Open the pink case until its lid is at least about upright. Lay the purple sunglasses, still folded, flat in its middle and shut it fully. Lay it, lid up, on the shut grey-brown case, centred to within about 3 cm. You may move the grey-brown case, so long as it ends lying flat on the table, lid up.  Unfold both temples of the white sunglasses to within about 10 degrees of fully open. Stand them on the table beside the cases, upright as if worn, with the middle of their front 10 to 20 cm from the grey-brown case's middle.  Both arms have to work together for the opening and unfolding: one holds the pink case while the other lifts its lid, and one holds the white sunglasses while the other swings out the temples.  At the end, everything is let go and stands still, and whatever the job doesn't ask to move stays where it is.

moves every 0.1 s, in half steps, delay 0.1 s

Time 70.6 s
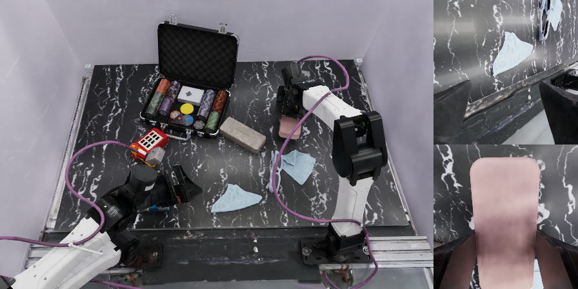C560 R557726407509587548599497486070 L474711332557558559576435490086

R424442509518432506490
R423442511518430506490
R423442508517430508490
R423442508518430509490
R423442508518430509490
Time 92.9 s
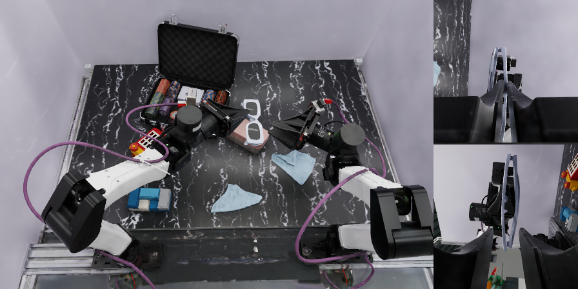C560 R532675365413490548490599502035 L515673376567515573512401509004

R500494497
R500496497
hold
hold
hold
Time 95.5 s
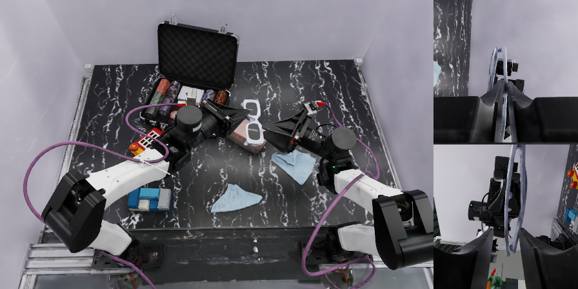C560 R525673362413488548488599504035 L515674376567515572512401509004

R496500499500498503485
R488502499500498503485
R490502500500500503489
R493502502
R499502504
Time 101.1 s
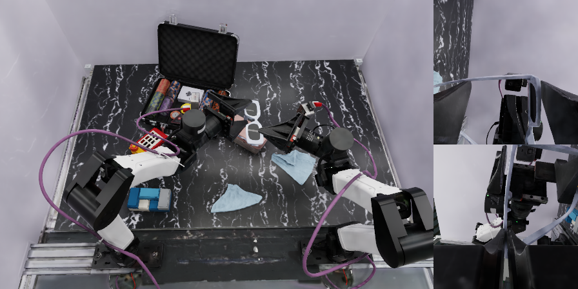C560 R524674362413487548488599504004 L516684385566511574505401511086

L504462478505506487500
L506466444504504488500
L506468444504504488500
L502468423504502488500
L499462420505500487500
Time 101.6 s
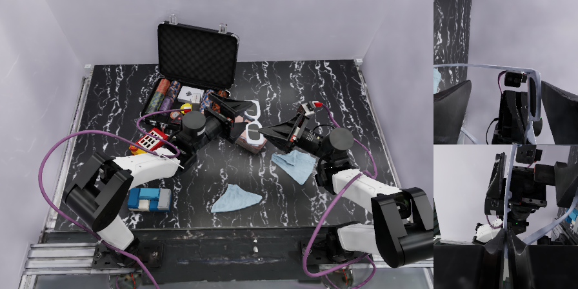C560 R524674362413487548488599504004 L518684380568510572504401510086

L493470421504498488500
L494468417504498488500
L494470427504496488500
L493476434503494490500
L492480445500494490500
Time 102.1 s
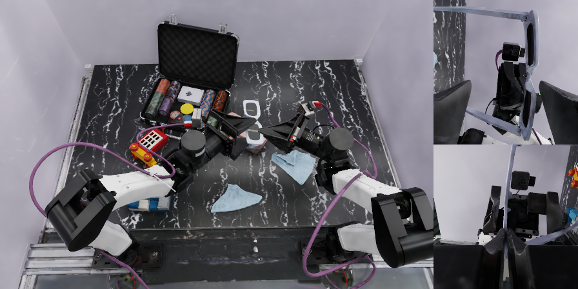C560 R524674362413487548488599504004 L518681363569508572504400508086

L492482468500496490500
L490486474499496492500
L491490475498496493500
L492492471498498493500
L495490471498498493500
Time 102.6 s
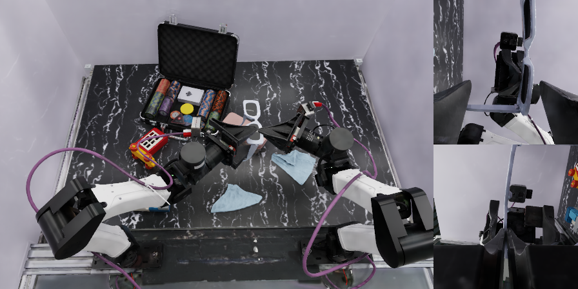C560 R524674362413487548488599504004 L518680358568506573503400506086

L494492475498500493500
L494494475497500495500
L495496473497502495500
L497496472497502495500
L500496474497504495500
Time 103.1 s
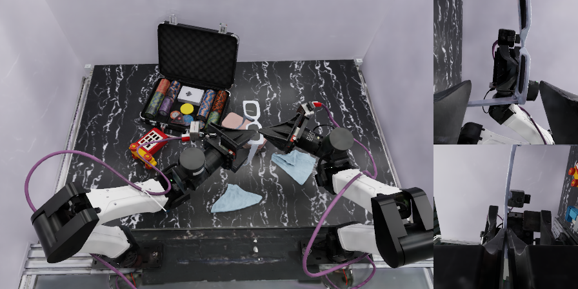C560 R524674362413488547488599503004 L517679356567505574502400505086

L502498478495504493500
R500498503 L503498480495506493500
R500498503 L503498480495506493500
R500498503 L503498480495508493500
R502498504 L503498480495508493500
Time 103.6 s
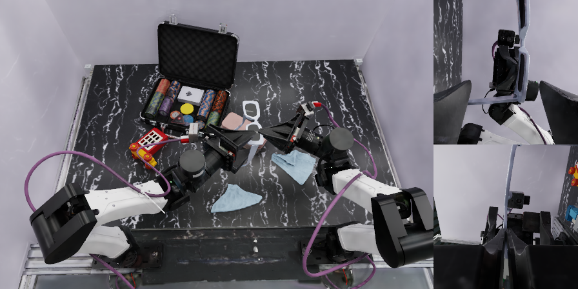C560 R524674361413488547488599503004 L517679355565505576502400505086

R502498504 L505498481497508495500
R500498503 L505496484498508496500
L508496486498506496500
R499500504 L508498486500506497500
R501500506 L509498489498506499500
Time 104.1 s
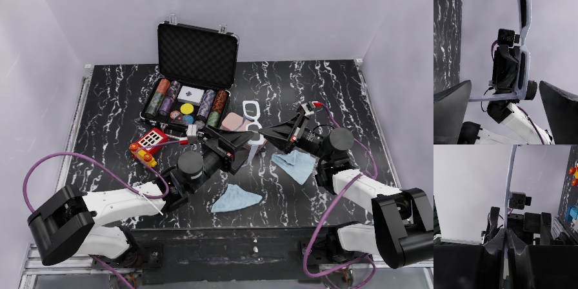C560 R524673361413488547488599504004 L516679354565505575500400507086

R502500507 L507498491500506500500
R502500507 L507498491500506500500
R501500506 L507496491500506500500
R501500506 L480492500
R501500506 L451488507
R512488524501502496497 L428492520500506500500
R518476539502502491497 L414498539
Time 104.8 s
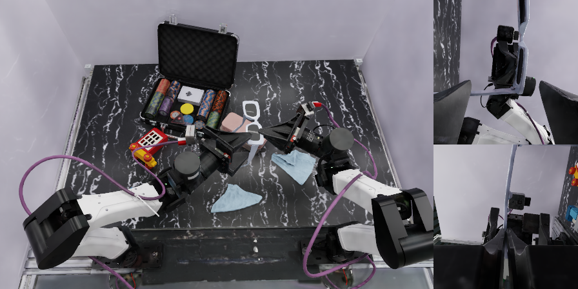C560 R524673362413487548488599504004 L514678353568505573499400507086

R521470547501496488497 L411512555
R525486550497492478497 L416540572498492506500
R524512547490486467497 L422554576498490506500
R524526544488484460497 L430556580501490506500
R523534538486482456497 L431552585503490505500
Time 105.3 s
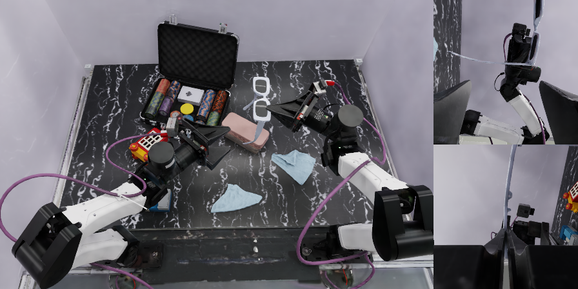C560 R530664376417491555496599511004 L501681359572506570498401510086

R521542532485480455497 L429542587506490502500
R520546526483478456497 L428534586510490500500
R522546524481478452497 L430532580513488500500
R523546523481480450497 L434530575513488500500
R522542517482480445497 L447514558514488501500
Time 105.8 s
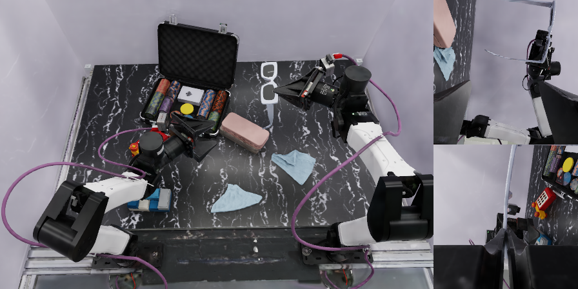C560 R536665390419514556524597510004 L491692370572509569498401514086

R523542510482482445497 L458500544514488501500
R523546506480484444497 L467488533514486501500
R525546504480486444497 L469488534513484503500
R525544504479488446497 L466494537510480503500
R522540504481488447497 L465498538509480505500
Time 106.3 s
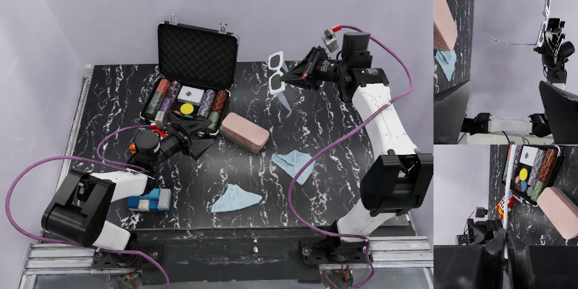C560 R542666402431546556560579508004 L490692372574506567497401512086

R517548501481488447497 L469498537508480503500
R509558495482486448497 L478502528505484504500
R504584485481488450497 L488504519503490502500
R502602481483488451497 L494502511503494502500
R499586479484490465497 L498498506
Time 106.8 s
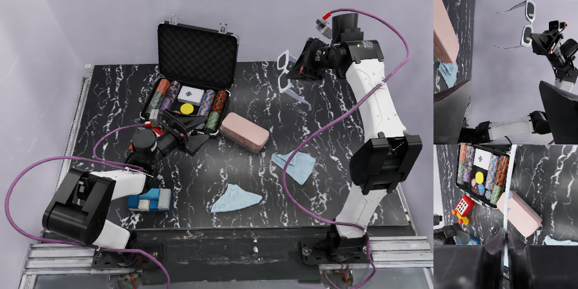C560 R547673407451568555583556506004 L486693376569505572497400509086

R495590483488490470497
R495604483487492472497
R491610483487492472497 L501496498
R487608490489492471497 L501496498
R486602499495492471497 L501496498
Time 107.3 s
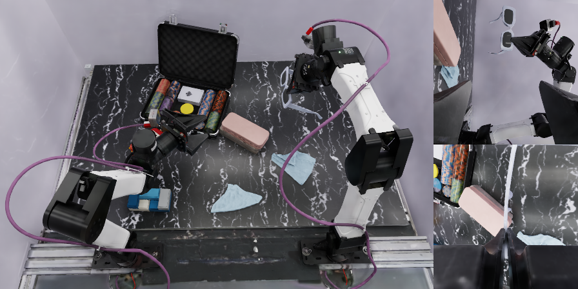C560 R550689406470581551595532504004 L485693377568505573498400508086

R488598503495492473497
R489608501495492471497
R489610501493492469497
R490604500495494471497
R488608499495494473497
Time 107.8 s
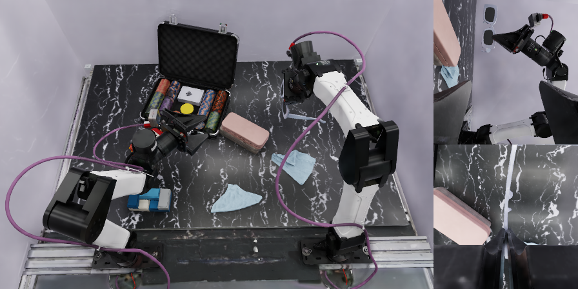C560 R550704407489586550599509506004 L485693377568505573498400508086

R491606495496496479497
R491600495495496483497
R489576494495496491497
R485566493494494498497
R483560489495494503497
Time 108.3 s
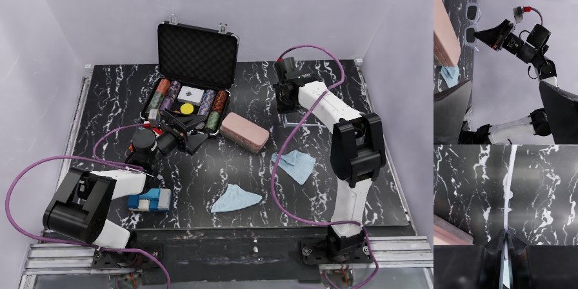C560 R552719409504586551599492505004 L485693377568505573498400508086

R482560484492494507497
R479562481491494508497
R479558481491494508497
R478550480491494508497
R478548480491494508497
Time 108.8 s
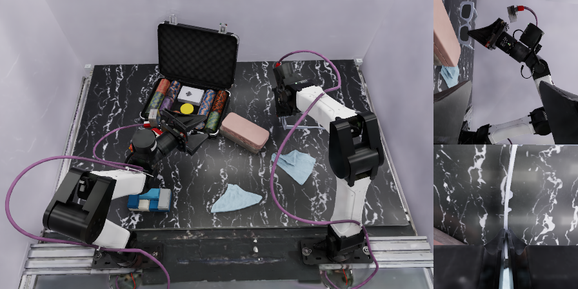C560 R552724409506585552599490505004 L485693377568505573498400508086

R478548480490492510497
R478552476488492509497
R480552474488492509497
R480548474487494510497
R478540476488494509497
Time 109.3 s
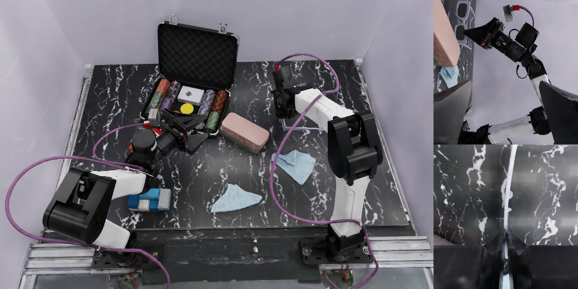C560 R552727410506585553599490505004 L485692377568505573498400508086

R478536476488494509497
R478534476488494509497
R480534474487494510497
R480534474487494510497
R480532474487494510497
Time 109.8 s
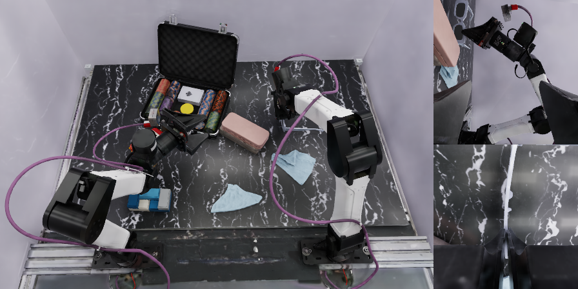C560 R552729409505585552599490506004 L485692377568504573498400508086

R480522480491494508497
R484510488495496506497
R491502495496498505497
R497500495
R498500493
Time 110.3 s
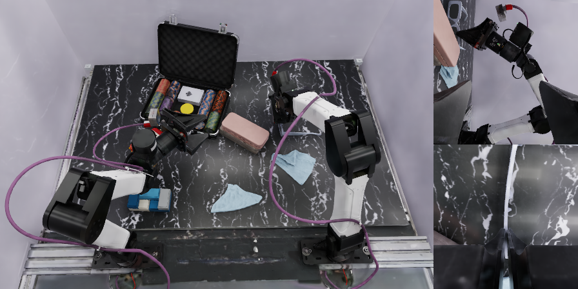C560 R550732408502587550599493508004 L485692377568504573498400508086

R498500493
R498500493
R498500493
R499500494
R498500496
R499500494
R499500494499500502529
R501500496497500500529
R502500497498502499525
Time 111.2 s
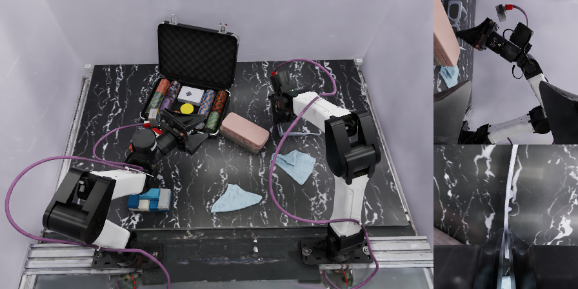C560 R549732406500588548599495509018 L485692377568505573498400508086

R508496509505504497500
R509492517509504495500
R509492517509502495500
R509492517509502495500
R505474517508502496500
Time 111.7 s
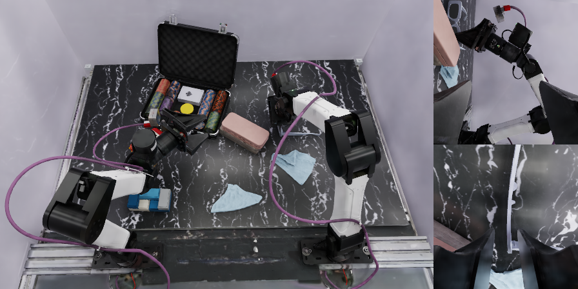C560 R549732405500589546599496509032 L485692377568505573498400508086

R505456514507502498500
R501434511
R500414510
R499386504
R502368497
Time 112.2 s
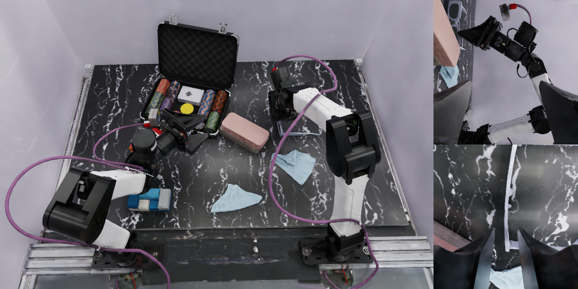C560 R549726408501588548600494508032 L485692377568505573498400508086

R505370491502498501540
R507380485502498501540
R509416479498498499540
R506446477497498498518
R505466481498498499513
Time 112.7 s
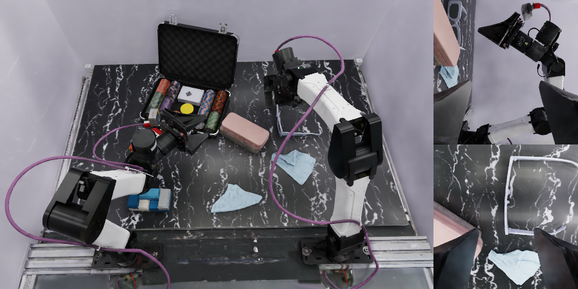C560 R548711409501587549600495508078 L485692377568505573498400508086

R504472485500498500505
R505470491
R503468492
R502470494
R500472497
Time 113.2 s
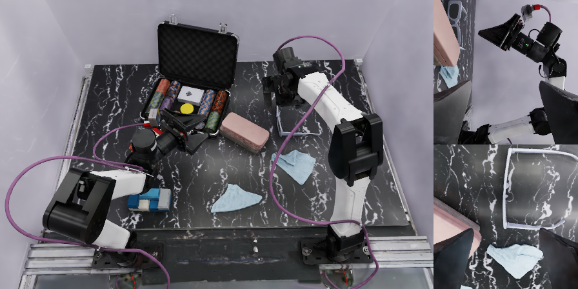C560 R549709407501588547599494508086 L485692377568505573498400508086

R499480502
R498492503
hold
R499506502
R499506502
